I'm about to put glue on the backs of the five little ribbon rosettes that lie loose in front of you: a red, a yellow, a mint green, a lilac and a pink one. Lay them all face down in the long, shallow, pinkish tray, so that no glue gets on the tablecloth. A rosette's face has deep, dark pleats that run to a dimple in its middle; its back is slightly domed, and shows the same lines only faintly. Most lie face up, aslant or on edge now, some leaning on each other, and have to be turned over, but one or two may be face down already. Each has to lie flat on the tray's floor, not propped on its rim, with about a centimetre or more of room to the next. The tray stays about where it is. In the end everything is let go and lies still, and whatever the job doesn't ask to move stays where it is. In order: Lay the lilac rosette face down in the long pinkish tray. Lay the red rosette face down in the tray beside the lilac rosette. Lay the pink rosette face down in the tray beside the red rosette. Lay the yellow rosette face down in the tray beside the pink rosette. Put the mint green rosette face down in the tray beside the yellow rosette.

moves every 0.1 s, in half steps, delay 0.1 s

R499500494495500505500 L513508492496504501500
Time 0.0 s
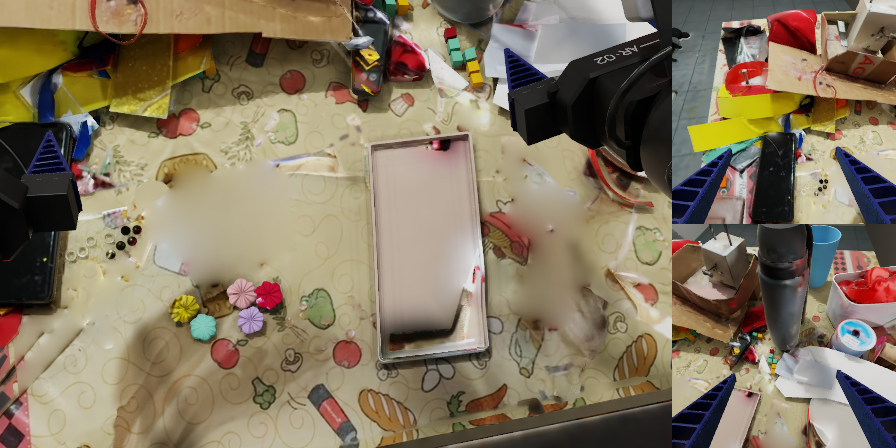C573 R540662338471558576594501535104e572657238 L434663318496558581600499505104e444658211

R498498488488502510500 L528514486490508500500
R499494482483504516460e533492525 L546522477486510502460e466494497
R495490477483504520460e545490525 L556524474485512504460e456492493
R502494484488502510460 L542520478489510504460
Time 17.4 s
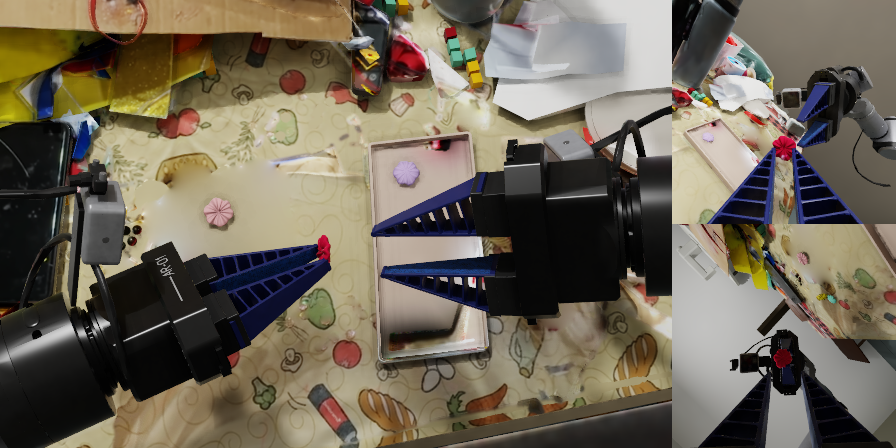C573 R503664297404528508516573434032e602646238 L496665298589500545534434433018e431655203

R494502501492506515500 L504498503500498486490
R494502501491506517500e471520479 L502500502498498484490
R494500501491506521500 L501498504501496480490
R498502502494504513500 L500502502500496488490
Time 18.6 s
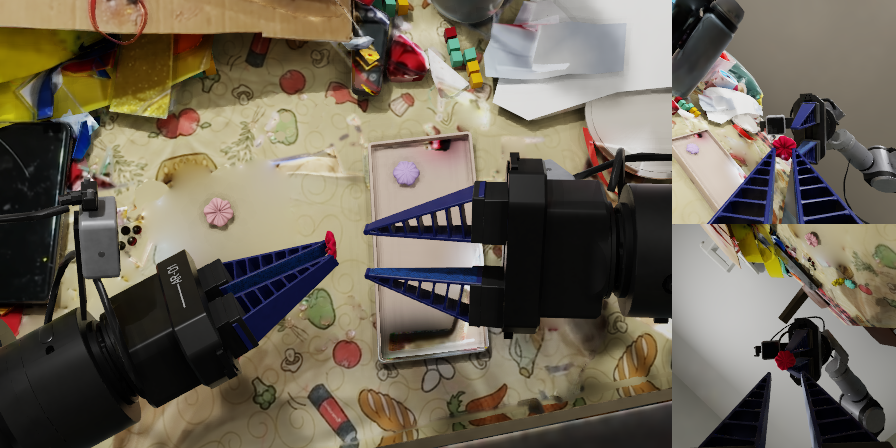C573 R501664298402514511502570428032e595651233 L497665298587487547526430433018e437657203

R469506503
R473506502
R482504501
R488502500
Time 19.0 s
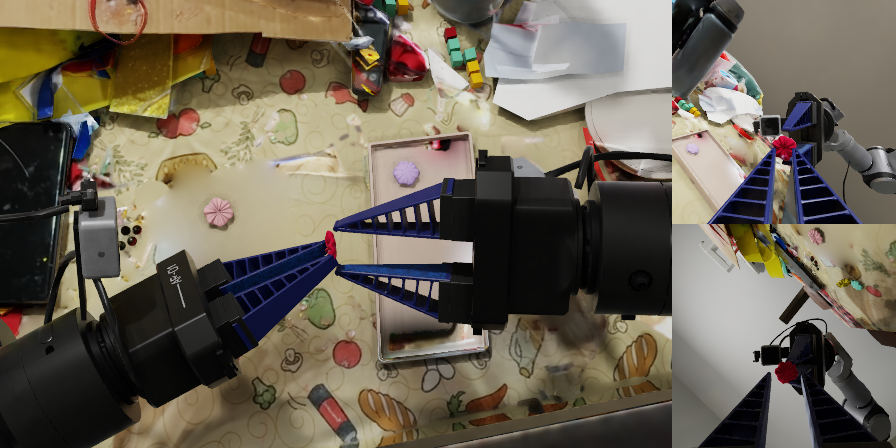C573 R496665298402514511502570428032e593652235 L497665298587487547526430433018e437657203

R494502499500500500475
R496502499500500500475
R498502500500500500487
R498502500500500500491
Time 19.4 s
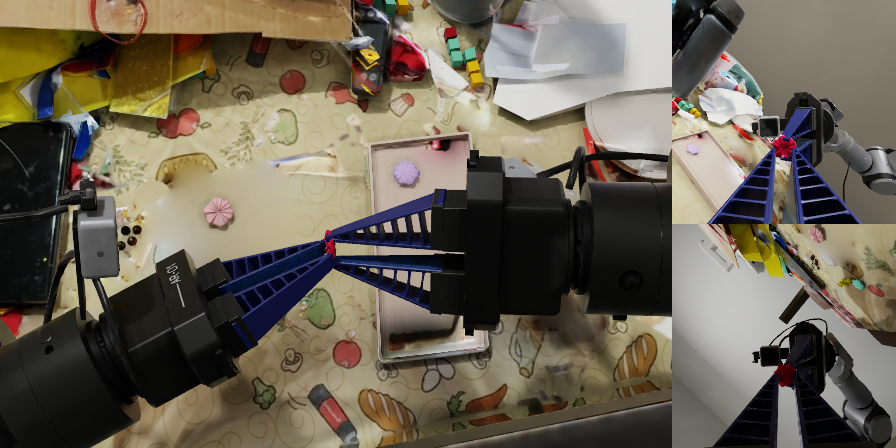C573 R495665298402514511502570428017e592652235 L497665298587487547526430433018e437657203

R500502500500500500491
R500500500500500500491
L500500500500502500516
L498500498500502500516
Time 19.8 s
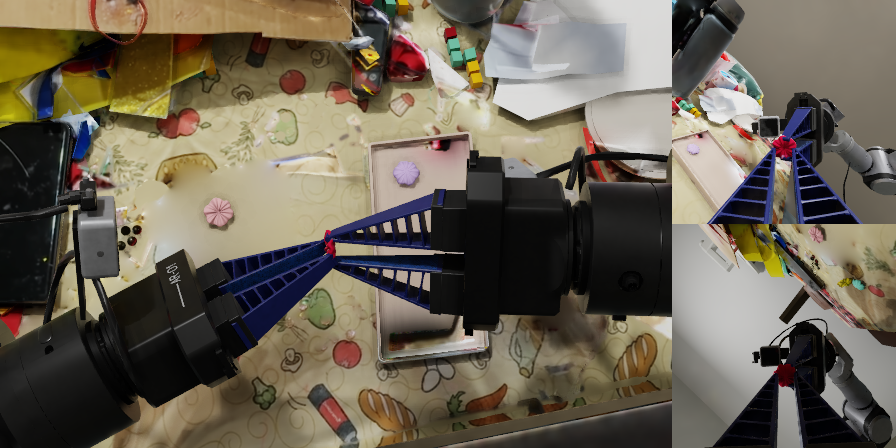C573 R495665298402514511502570428017e592652235 L497665298587487547526430433021e437657203

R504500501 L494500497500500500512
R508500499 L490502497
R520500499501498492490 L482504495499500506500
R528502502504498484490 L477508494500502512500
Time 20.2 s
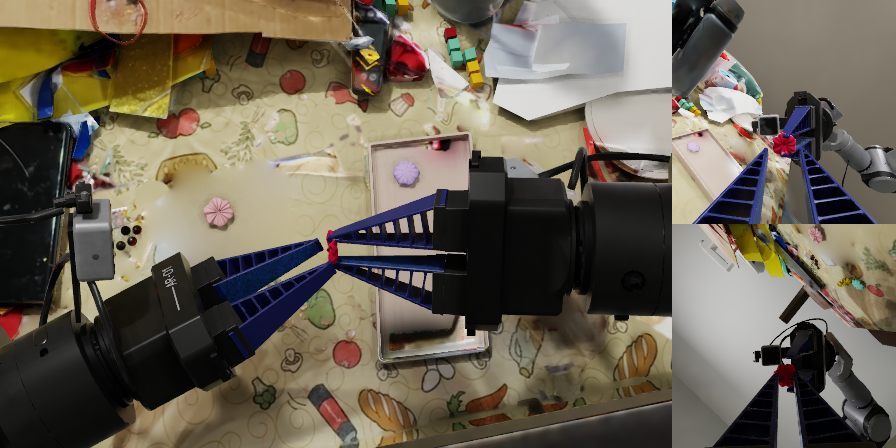C573 R497665298402516510504569428017e594651236 L495665297588489547526430434033e435656203

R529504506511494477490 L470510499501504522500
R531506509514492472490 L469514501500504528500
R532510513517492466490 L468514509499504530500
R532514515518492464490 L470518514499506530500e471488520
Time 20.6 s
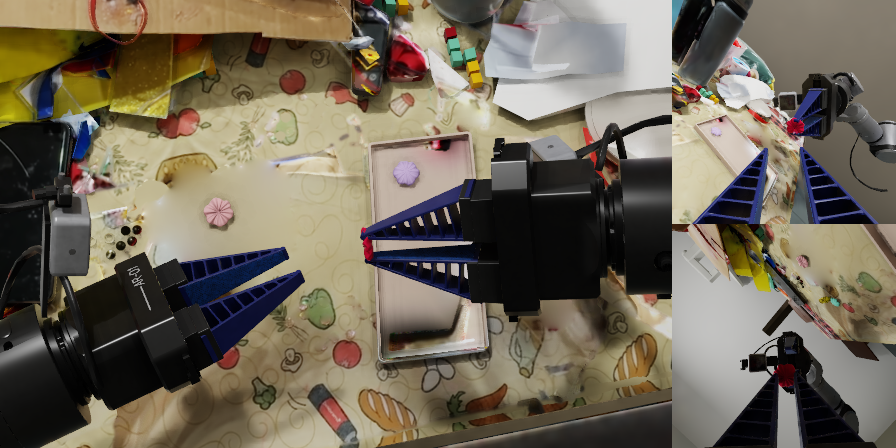C573 R504668300407535508521573435017e601646241 L489669297589506545537435434033e428653204

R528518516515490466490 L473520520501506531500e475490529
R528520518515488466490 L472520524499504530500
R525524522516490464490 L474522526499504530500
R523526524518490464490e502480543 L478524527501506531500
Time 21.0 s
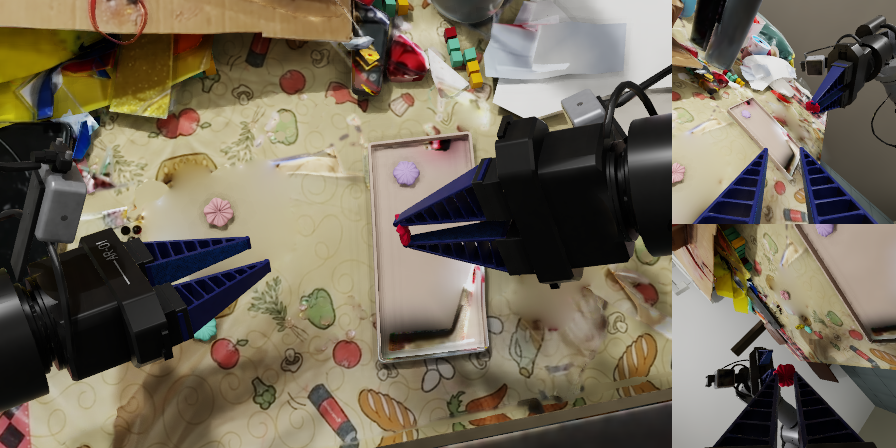C573 R509672304416554507541571443017e605640248 L483674301588524542548443433033e423651208

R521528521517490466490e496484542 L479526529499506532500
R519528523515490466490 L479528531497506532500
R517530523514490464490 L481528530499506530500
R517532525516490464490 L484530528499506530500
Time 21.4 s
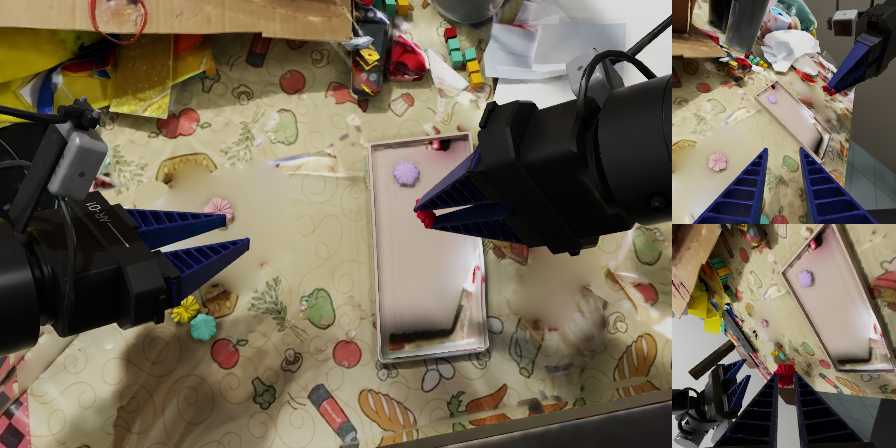C573 R514679309433573510562563454017e605636257 L479680307581544538557454432033e417646217

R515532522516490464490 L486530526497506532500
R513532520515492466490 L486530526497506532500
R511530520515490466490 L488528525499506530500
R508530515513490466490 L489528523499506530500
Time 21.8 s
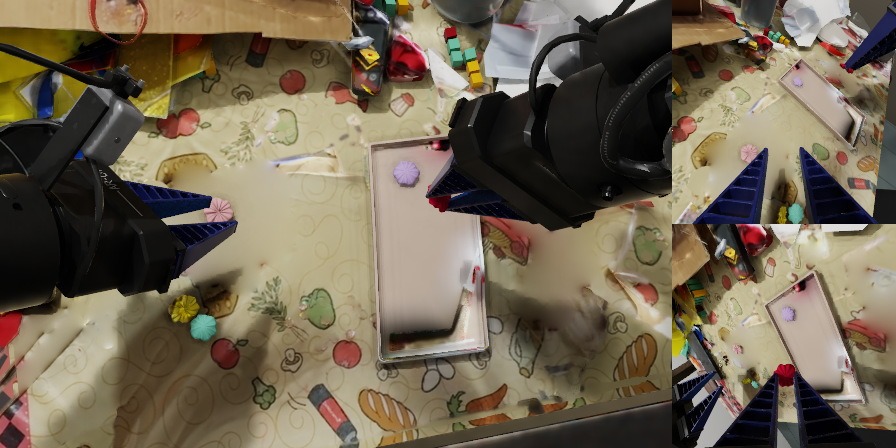C573 R518687315456588516581547466017e600633267 L475687313569564534564469430033e415642226

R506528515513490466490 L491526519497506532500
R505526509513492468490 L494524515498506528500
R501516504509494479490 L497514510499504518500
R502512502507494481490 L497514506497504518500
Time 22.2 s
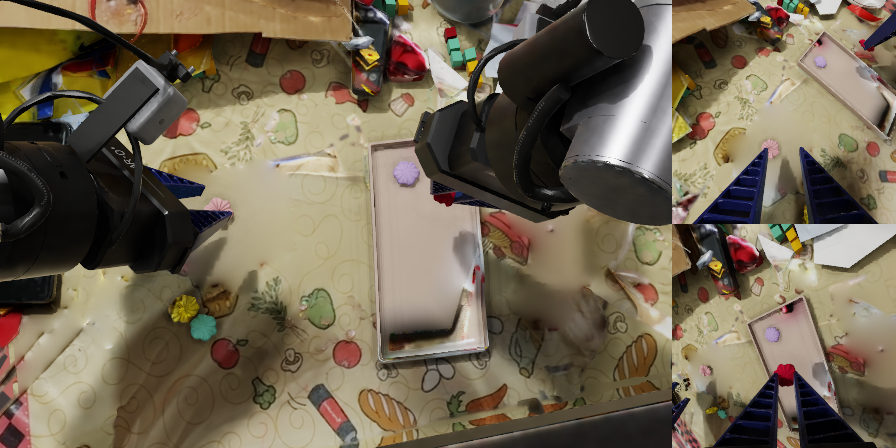C573 R519691317474594522591531474017e593632274 L473692316556576532567480428033e416640233

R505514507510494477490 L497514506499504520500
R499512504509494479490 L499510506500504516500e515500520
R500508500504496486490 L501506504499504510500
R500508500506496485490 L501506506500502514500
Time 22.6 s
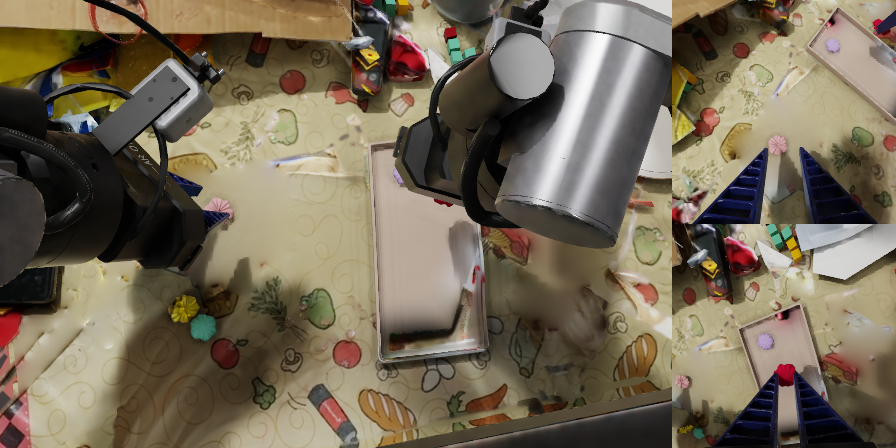C573 R519694318485595527595521478017e588632277 L473695317549582530567487427033e418639237

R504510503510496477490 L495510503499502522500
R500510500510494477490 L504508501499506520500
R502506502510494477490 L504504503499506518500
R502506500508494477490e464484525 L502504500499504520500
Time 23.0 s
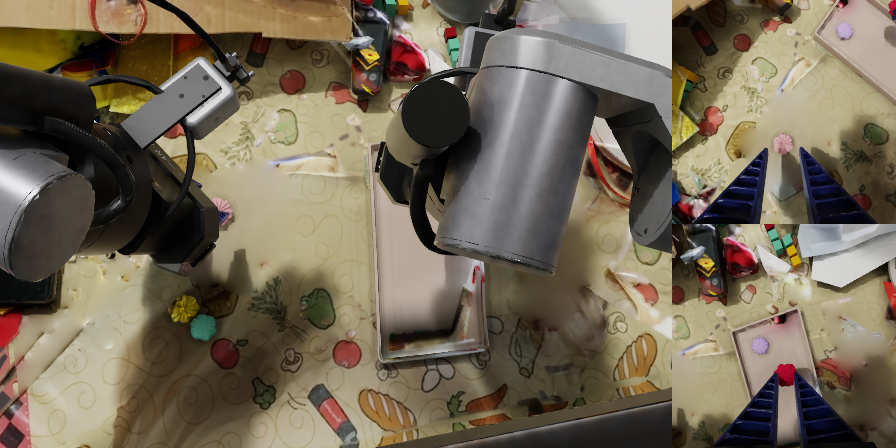C573 R520696318501594533598505483017e582631280 L472697317536589528566496425033e420638241

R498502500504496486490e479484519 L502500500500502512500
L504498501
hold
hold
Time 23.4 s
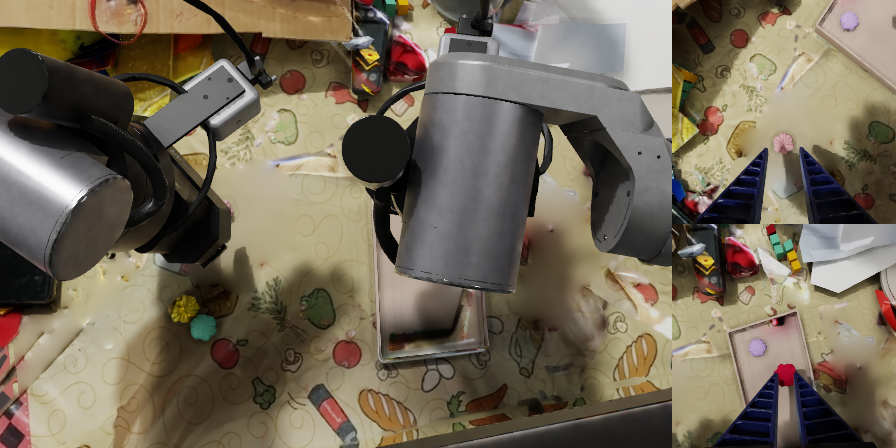C573 R520696319506593535599500485017e578630282 L473697317532591528566500425033e421638243

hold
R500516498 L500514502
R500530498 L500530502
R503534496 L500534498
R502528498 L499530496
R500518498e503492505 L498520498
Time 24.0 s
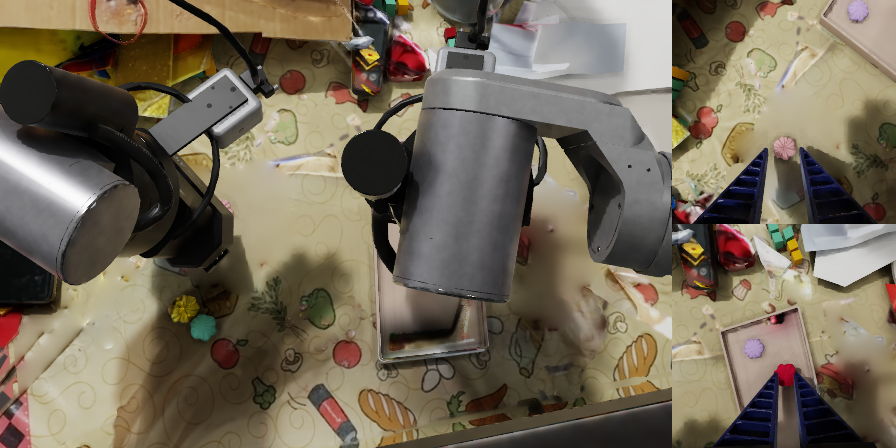C573 R520702318506594535599500484017e578631281 L473702318532591528566500425033e422639242

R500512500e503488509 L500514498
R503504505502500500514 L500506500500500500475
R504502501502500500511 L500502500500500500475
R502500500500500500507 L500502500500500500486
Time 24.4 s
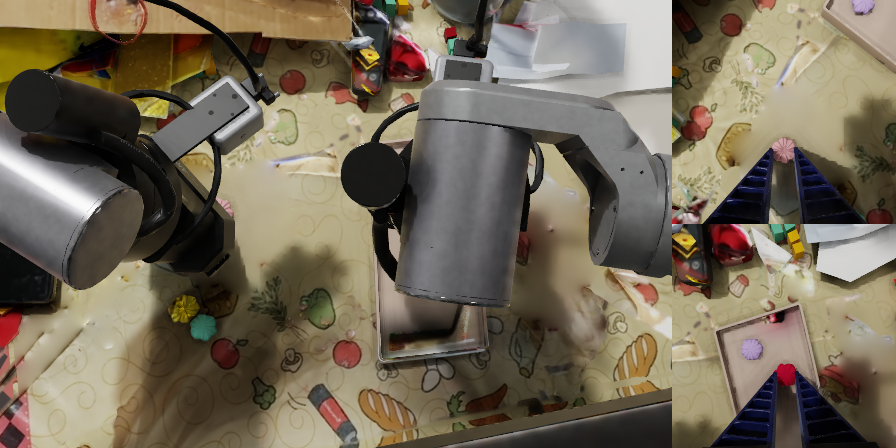C573 R520703318505593535599500484028e578630282 L473704317532591528566500425017e423640242

L500502500500500500492
L500502500500500500492
L500502500500500500492
R498492502499500504500 L500496498501500496490
R498488500497502508500 L500490498499500492490
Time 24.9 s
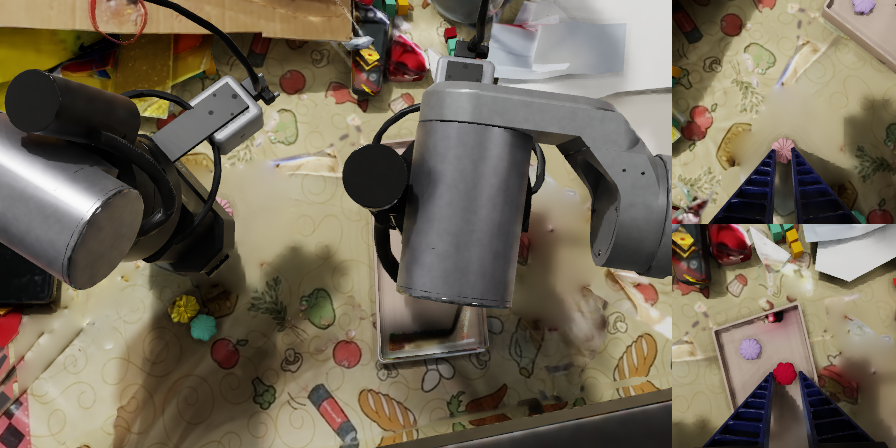C573 R520703318505594535599501484028e580630282 L473704317532590528566500425017e422640241

R500480498493504517505 L502478498500498484490
R499476496490506525505 L502470502503496478490
R499468496487508530500 L503466496502494474490
R495464491487508532500 L505462495502494472490
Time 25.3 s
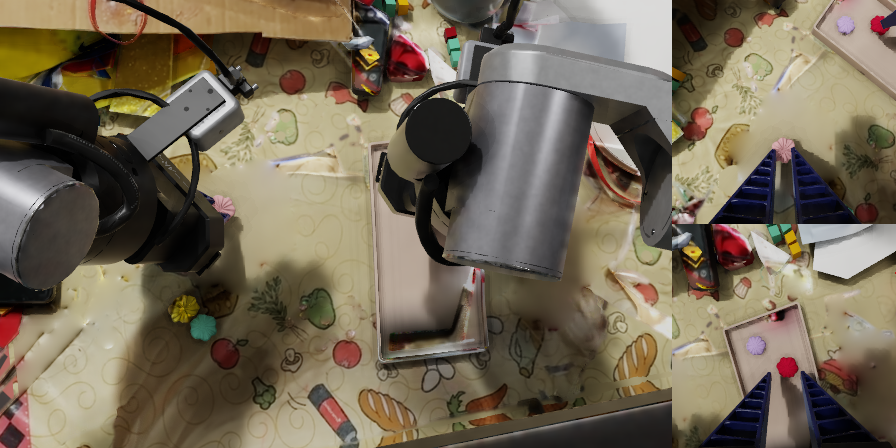C573 R519698317490596528597516480032e587628280 L474699316545585529567490426017e419640237

R497462491487508532500 L507460493502494472490
R496460485487508534500 L510458489502494472490
R498458486487510534500 L514458486502496472490
R495458481487508532500 L517458484502496470490
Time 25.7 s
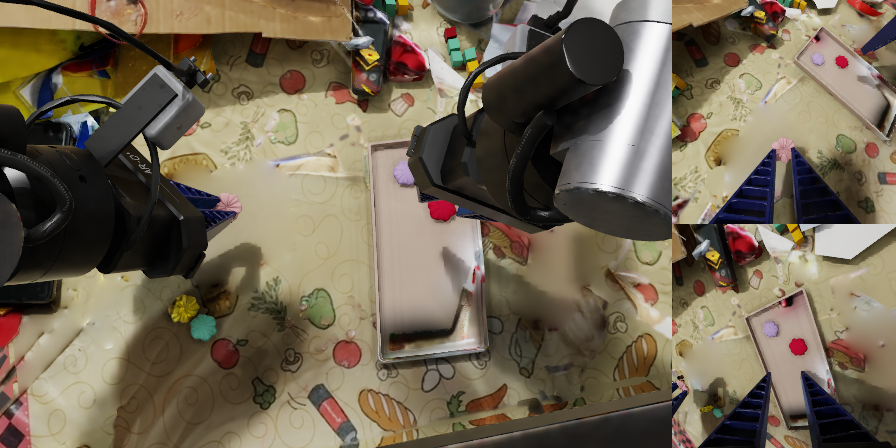C573 R518690314468593520589537472032e599627274 L477691314561573531565476428017e417642231

R495458481487508532500 L517458482502494470490
R493456479487508534500 L517458480502494472490
R493458477487510532500 L522460477504494472490
R492460474487510532500 L524460477504494470490e515524456
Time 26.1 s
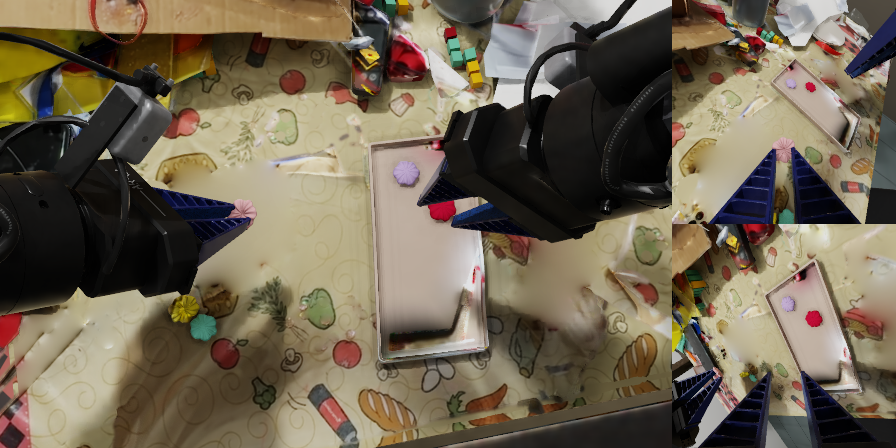C573 R516680309447584513576554462032e608626267 L481682310574558535562464430017e417645223

R490462474487508532500 L524462475502496470490
R490464474487508532500 L524462477502496470490
R486466474487508534500 L523466479502494470490
R486468474485508532500e508528449 L524468477500494472490
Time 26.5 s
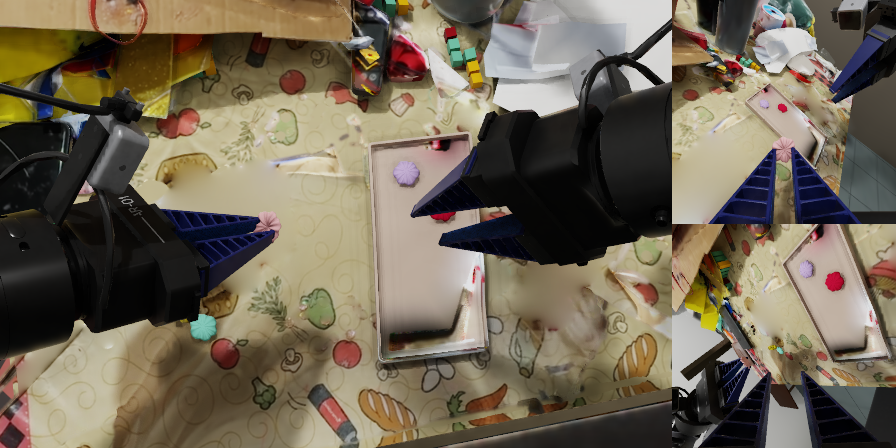C573 R513672304428569509558566453032e612628257 L486675305583540538555452431017e421649215

R481470477485510532500e500534449 L523470479500494472490
R479472479485510534500 L523470481502496470490
R479480481485508534500 L521474483502496470490
R482486487487508530500 L516482486502494474490
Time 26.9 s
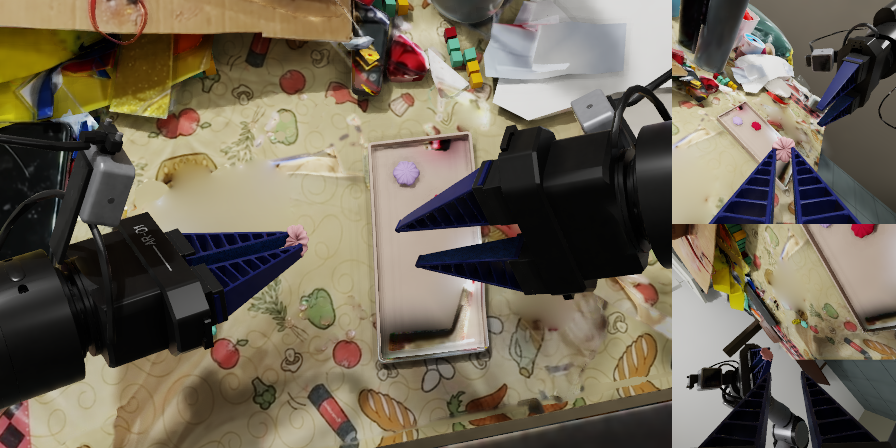C573 R508666299414551507538573443032e612634248 L492669300589521541545442432017e426652208

R489492494491506519500 L509490491500496484490
R488496498491506517500 L507490495500496484490
R486494498491506521500 L509488495501496482490
R488498496489506519500 L509492493498498484490
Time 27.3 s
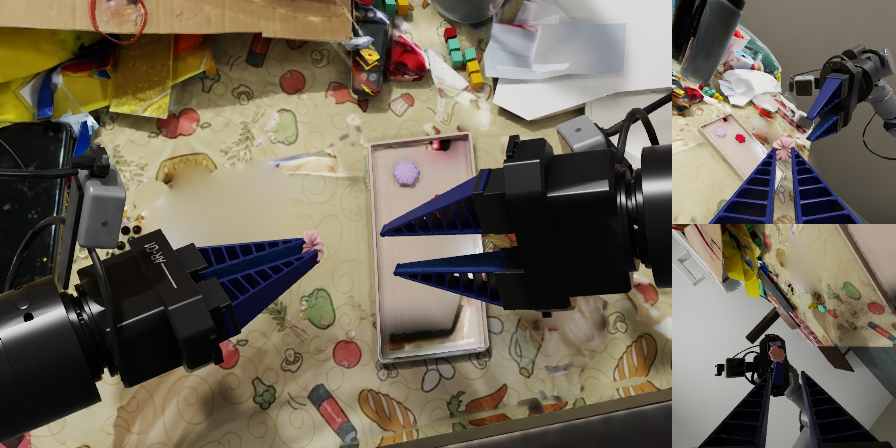C573 R505664297408537507525574437032e609639243 L494667299589508544539437433017e431654205

R494500499494504511500 L505494497500498490490
R492500501494504515500 L504494499502498486490
R490500500491506521500 L506494499501496482490
R492502501489506521500 L506496499499496482490
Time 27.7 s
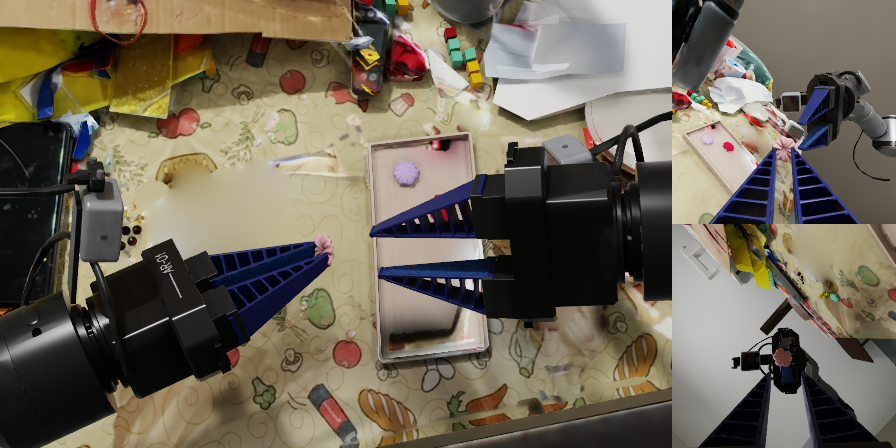C573 R503664297404526509514573433032e605643239 L496665298589499545533433433017e435656203

R494502501489506521500 L506496501501498480490
R495502503489506523500 L504498503501498480490
R498504502492504513500 L502500502500498490490
R502504502
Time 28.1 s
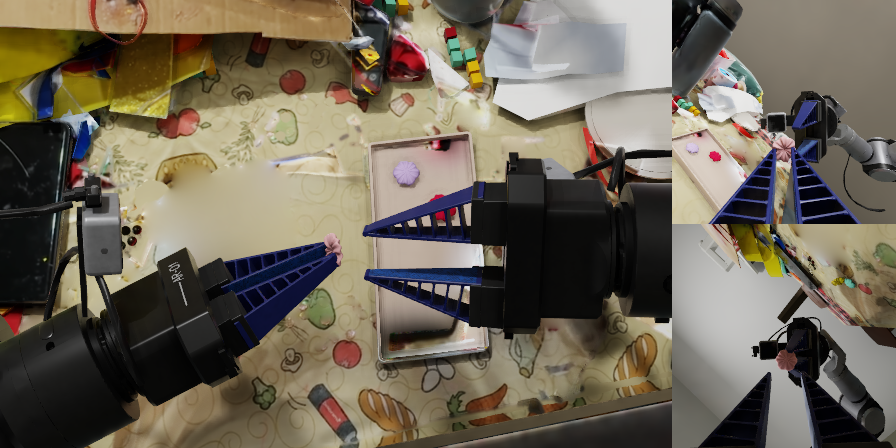C573 R502664297402514511502570428032e601647235 L497665298588488547526430433017e439657203

hold
L498496502
L498496502
hold
hold
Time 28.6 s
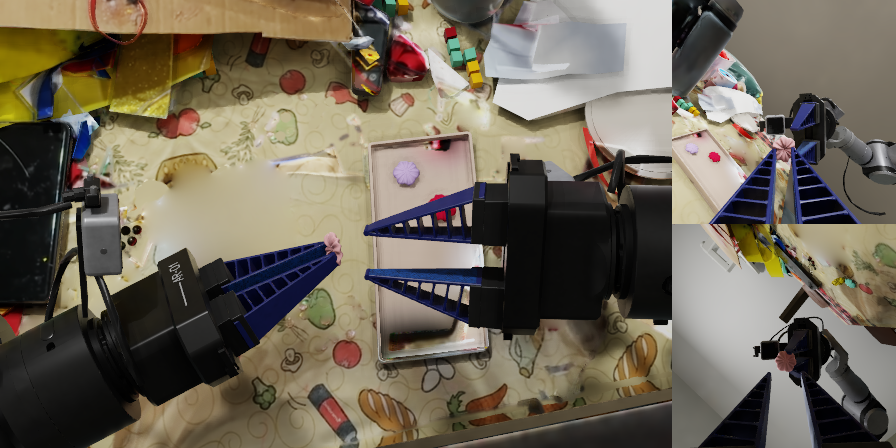C573 R502664297402514511502570428032e600648235 L497665298588488547526430433016e440657203

hold
R486502502
R473504502
R470504499
R474506500
R482504501
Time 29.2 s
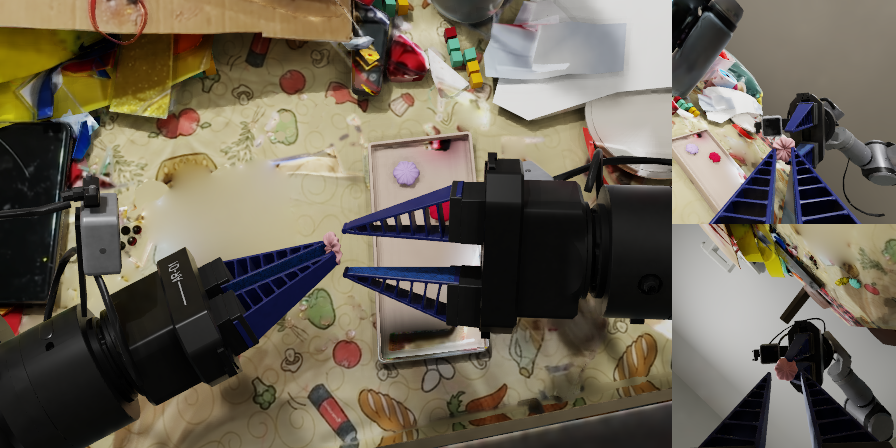C573 R497665298402514511501569428032e598649236 L497665298588488547526430433016e439657203

R488502500
R494502499500500498475 Le488498498
R496502497500500498475 Le488498498
R498500498502498500487 L502502498
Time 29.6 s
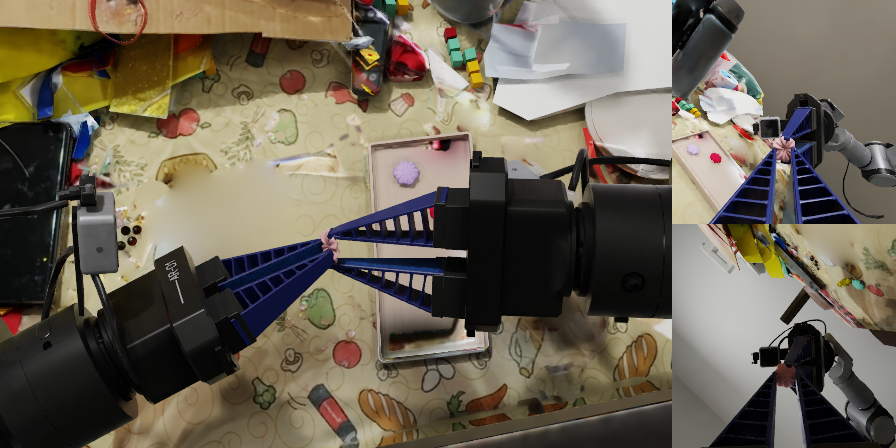C573 R496665298402514512501569428017e597649237 L497665298587488547526430433016e439657203

R499500496502498500491
R496500497500498500491
R496500497500498500491
R498500498 L500500498500500498518
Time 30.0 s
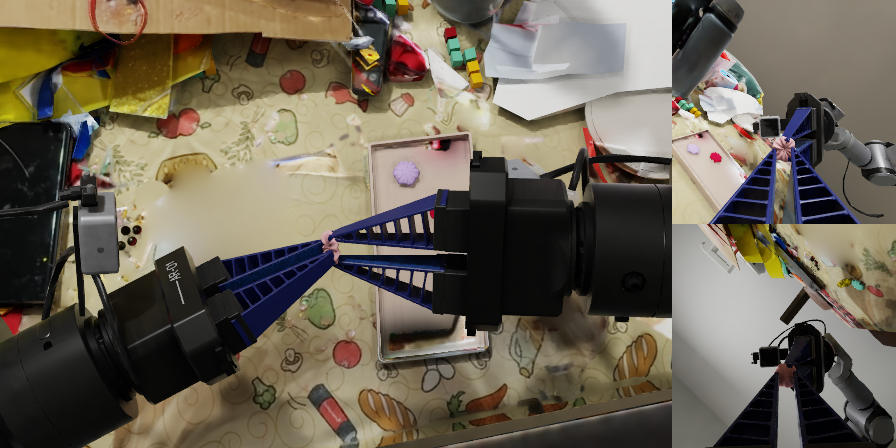C573 R496665298402514511502569428017e597649237 L497665298587488547526430433016e438657203

R499500496 L501502496500500500518
R502500498 L497502495500500500513
R508498501 L488502496
R516500500505500495490 L481504495495496505500
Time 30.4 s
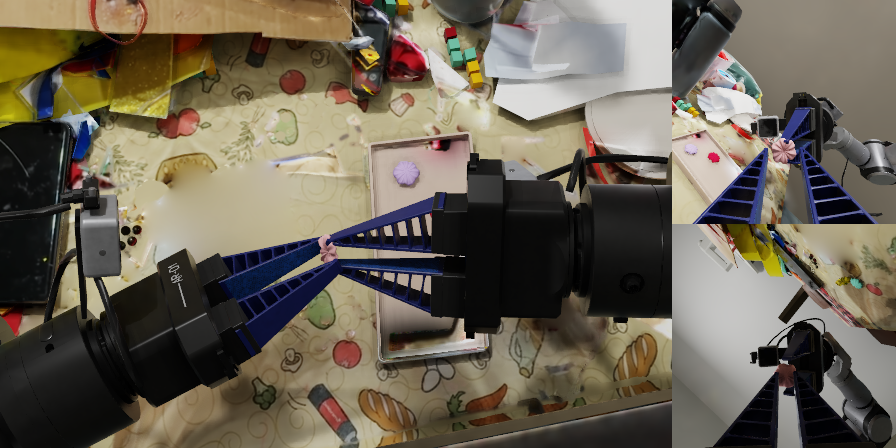C573 R496665297401514510502569428017e598649237 L497664298588487546525430433033e438657202

R522500501510498487490 L475510494493492509500
R525502506515494480490 L473508492490488515500
R527504508520492475490 L471510492485486520500
R529508508523492469490 L469510491486486524500
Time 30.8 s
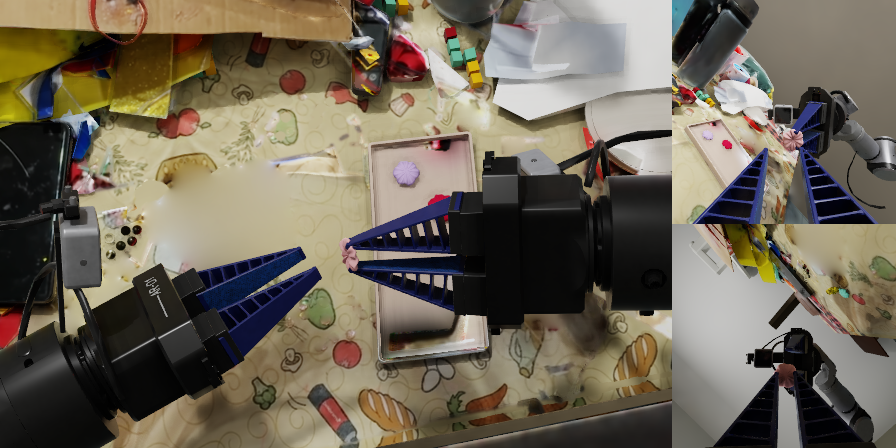C573 R500666297403524508513574434017e602646239 L492667297585498552535428440033e435655197

R529512510523492469490 L469512491486484524500
R525516512523490469490 L467516493484484524500
R524520514523488469490 L469518493484486524500
R520522513525488469490 L468520497484486524500
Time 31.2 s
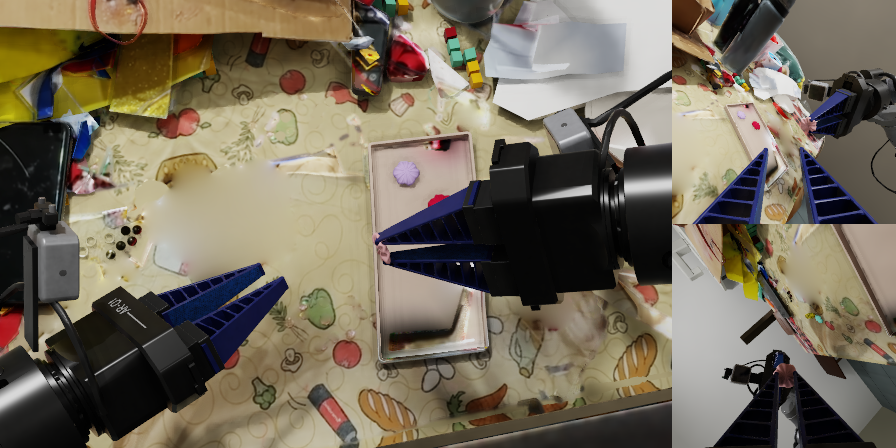C573 R506670300412546508537578450017e608639246 L485671295576523561556430456033e428651189

R518526515525490469490e506484527 L468520497484484524500
R514528514523490469490e500488528 L470522498484484524500
R514528516523490469490 L472524498484486524500
R512528516523490469490 L472526500484486524500
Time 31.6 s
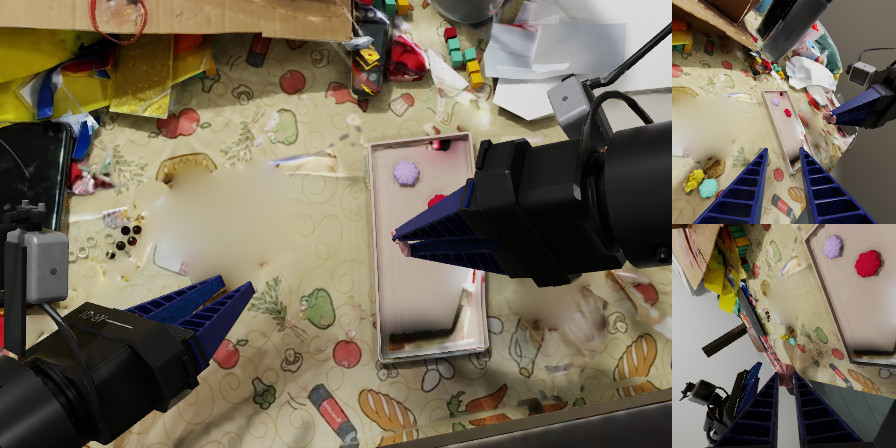C573 R509676303422562511555575464017e609636251 L479676295564541565571436471033e425648187

R510530516523490469490 L473524502485486522500
R506530513523488469490 L477524503485486522500
R506530513523488469490 L479526503484486524500
R504528513523490469490 L481524505484486524500
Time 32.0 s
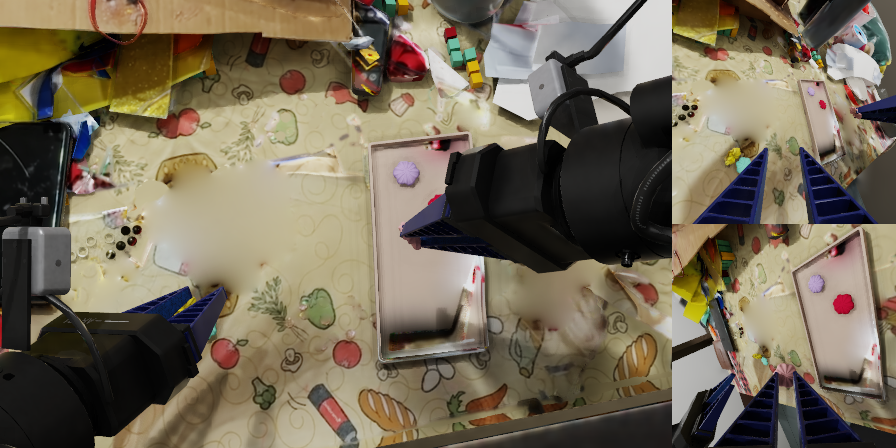C573 R511683306438576517574565481017e608634258 L473683296548560564584447487033e426650189

R502526510521490469490 L483524506485486522500
R501524508521488471490 L487524504485486522500
R501524508523488471490 L490524502483486522500
R499524506523490469490 L491520503485486522500
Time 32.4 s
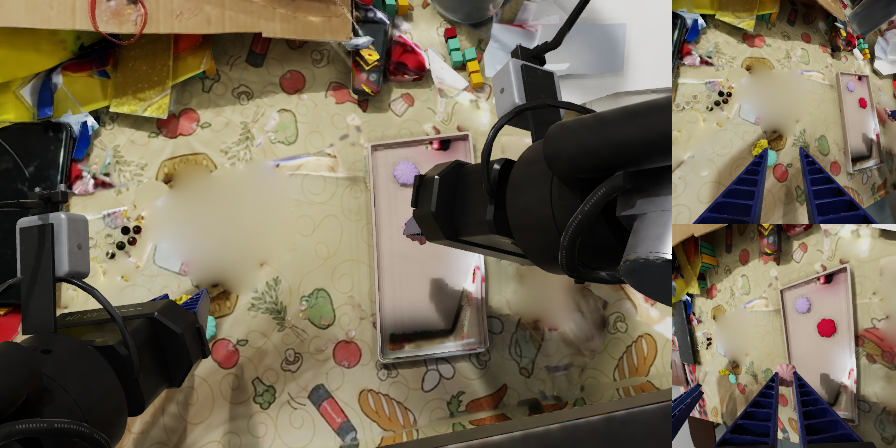C573 R513690309457586528589545498017e602634264 L468690296526576559593464505033e431654197

R497518504520490473490 L493520505487488520500
R498510502513492484490 L498516502490492513500
R500510502511494483490e473512506 L498512500490492513500e500502538
R501510504513494480490e469514507 L496514499488490514500e497500544
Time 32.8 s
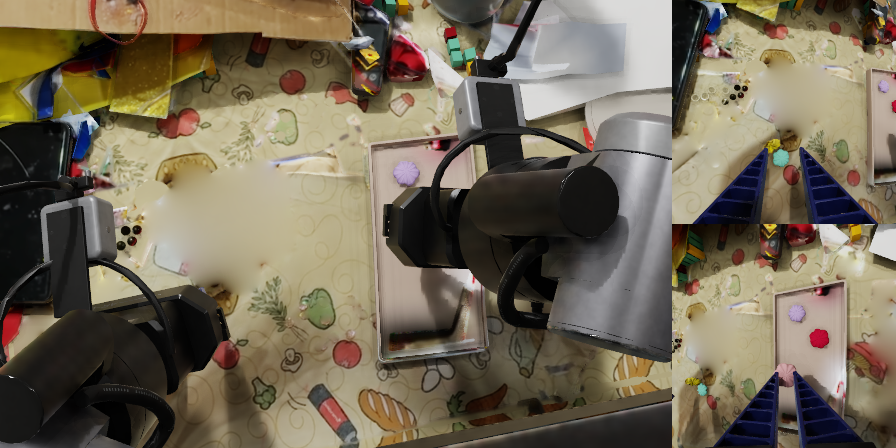C573 R513693310470588536595530507017e596636268 L467693297512583554596476516033e435656205

R498510502513494482490 L498512502488492514500
R502508502510496489490 L498508502493496509500
R502508502511496483490 L498508500492494513500
R503508505518494474490 L494514497487488518500e508496554
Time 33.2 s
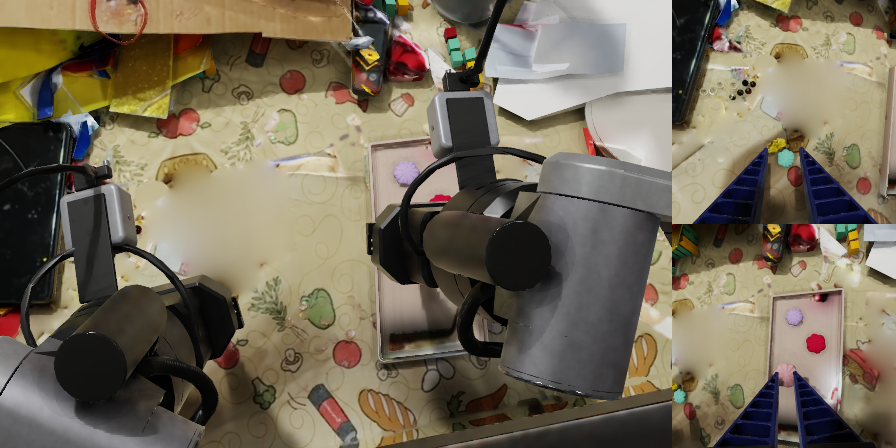C573 R514695310479588543598517513017e590638269 L465695297500587549597487523033e436656213

R496506501513494482490 L504510501490492513500e497492550
R500506498510494485490 L496506501490494513500
R503504505513494482490 L494506499488490514500
R500504500508496487490 L500504502493494509500
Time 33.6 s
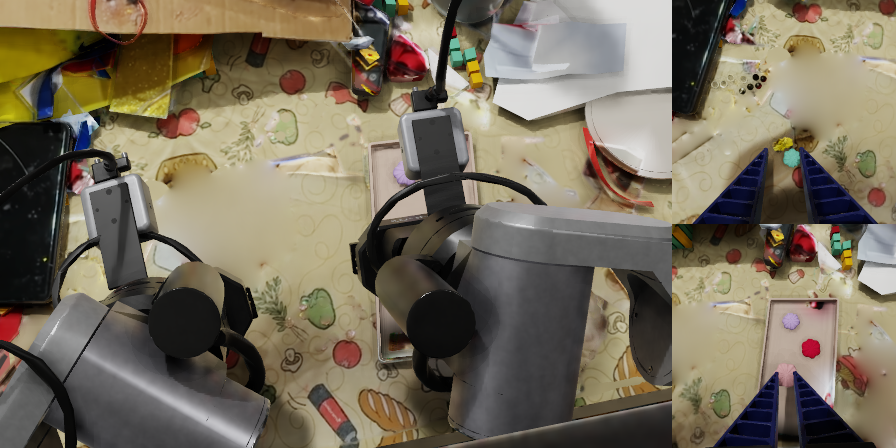C573 R513696310489585551598502519017e585639271 L466696297488590541595499530033e437655221

Le494496513
R504500503 Le489496504
R503498505 L496500499
R501498504
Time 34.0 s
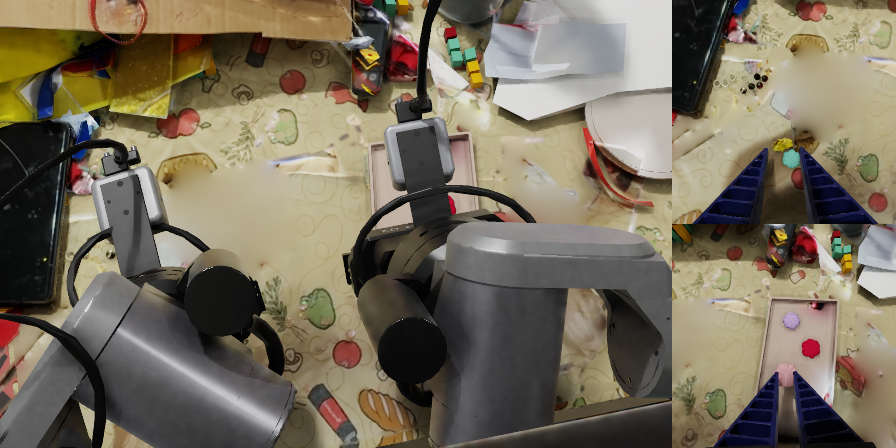C573 R513696310490585552598500520017e583639272 L466696297487591540595500530033e438655224

R502500502
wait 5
R502514500 L498516500
R500528500 L498530500
R501534496 L501534496
R501528496 L500528498
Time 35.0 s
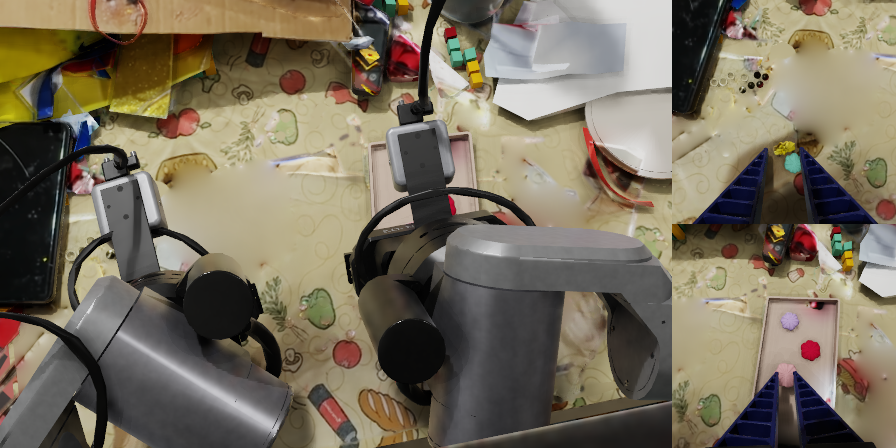C573 R513699311490585552598500519017e583640271 L465700297487591540595500530033e437655223

R499520496 L500520498e481494503
R498512498 L500512498e479492507
R498506498500500500514 L502504502502502502475
R498502498500500500512 L504502503502500500475
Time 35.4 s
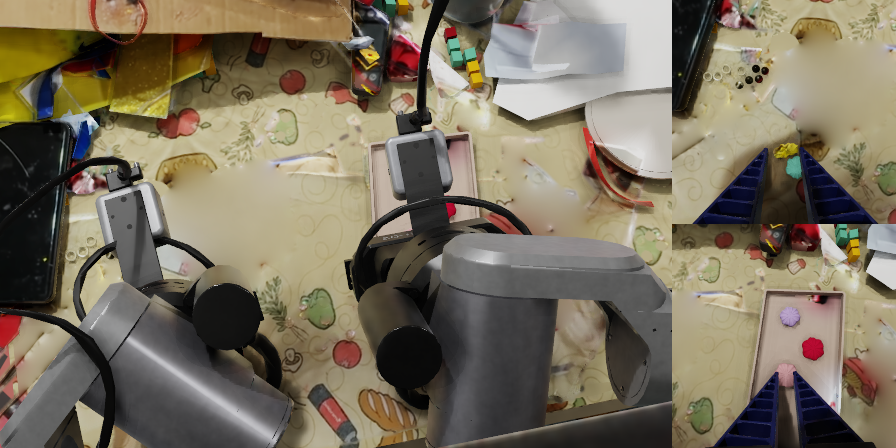C573 R514702311490585553598500518019e583641270 L465703296487591540595500530022e435654222

R497502495500498500508 L502500500500500500486
R499502496 L502500500500500500492
L502500500500500500492
L502500500500500500492
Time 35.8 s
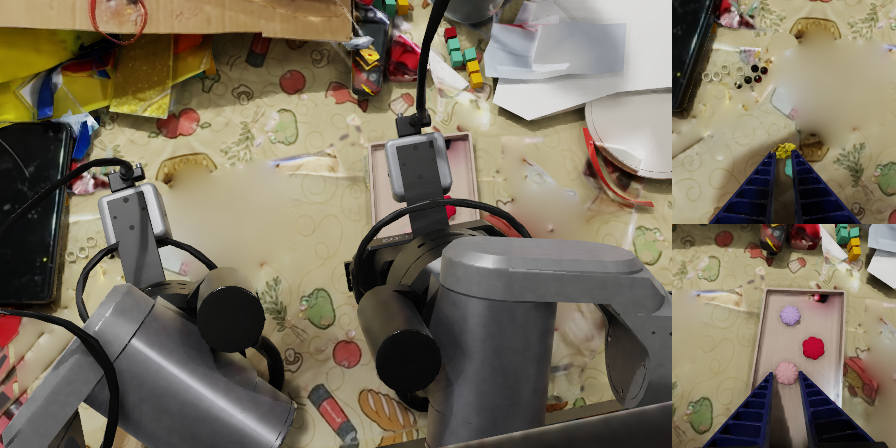C573 R513703310490585552598500519028e583641270 L465703296487591540595501531017e435654222

R498494500495500503500 L502494500503504496490
R498488500493502507500 L502488500503506492490
R500476502488506514505 L502476502506510487490
R500472498481506519505 L506470503509516481490
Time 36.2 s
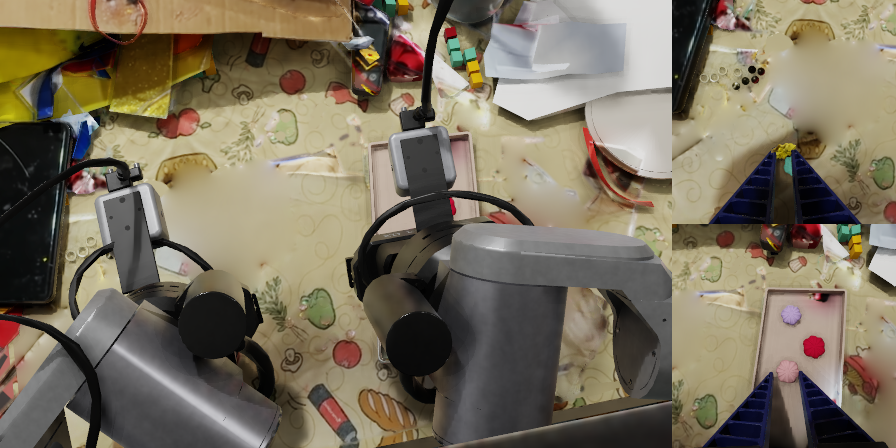C573 R513701309486587547598506517029e586639270 L466701297494590542597495526017e431653220

R500464502478508523500 L506464501511518477490
R500460500476510525500 L508460501512520475490e448480470
R500454500476510525500 L514456502512520475490e451478474
R500452500478510525500 L516454502512520475490
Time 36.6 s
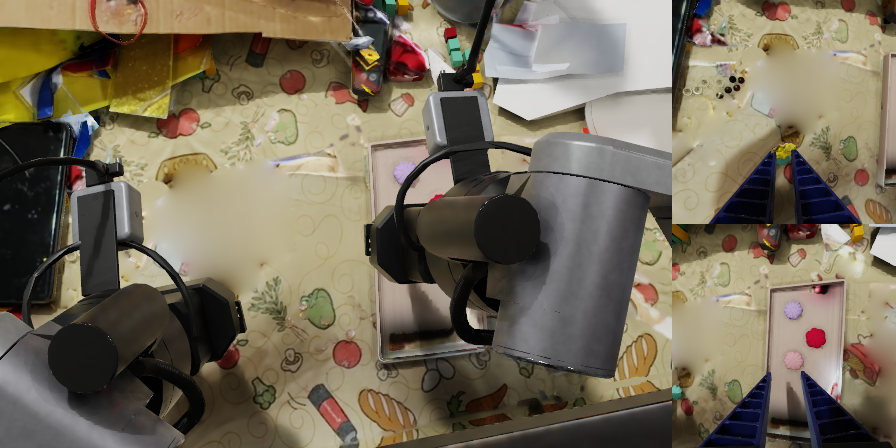C573 R513693308474591532596525509032e592636270 L469694297517586548597476510017e423650214

R498450500478510527500 L522454503512520475490
R499450496476508527500 L520454503512520475490
R500450498476510525500 L526454504512520475490
R501450496476510525500 L526456504511520477490
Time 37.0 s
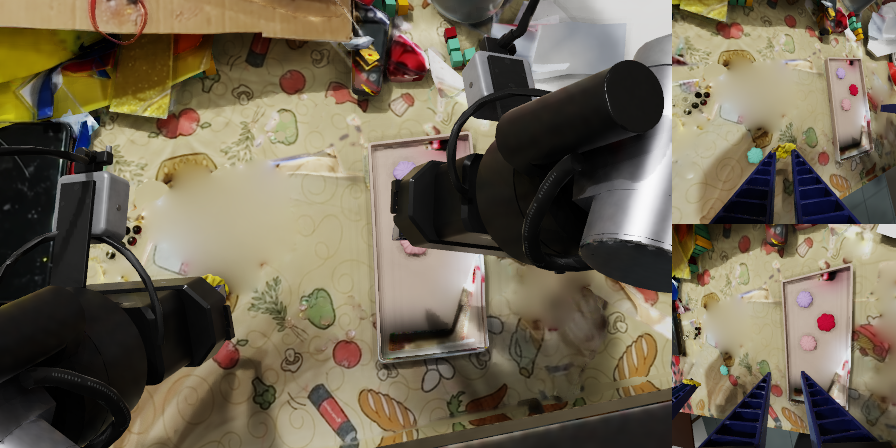C573 R512683306458589517590543497032e598633269 L475684297540576550590458492017e417647210

R499452494476510525500 L530460502512520475490
R499452496474510524500 L528462504512520475490
R495454493474510524500 L528466502510520475490
R495456495476512525500 L528468504510518477490
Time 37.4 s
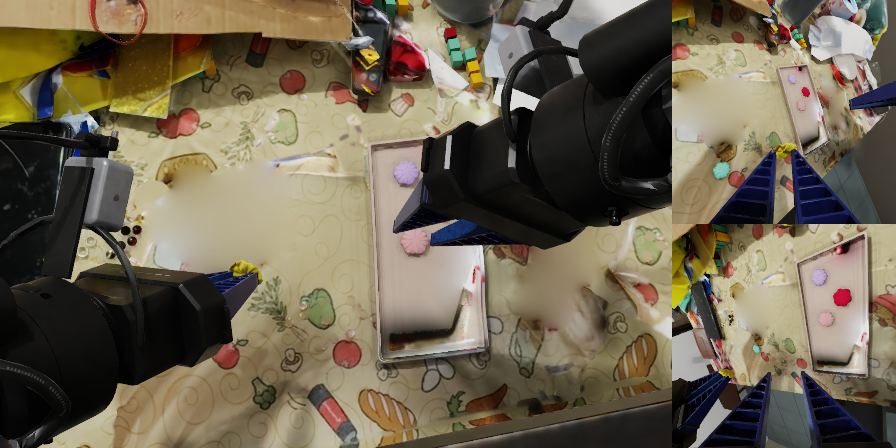C573 R511673304443582504580557482032e601632267 L483675297562562548578443473017e414645208

R491458491476510525500 L528470504510518475490
R489460490474510524500 L530470504510520475490
R483466489474510526500 L527476506510520475490
R481472491474510526500 L529478506512520475490e524516516
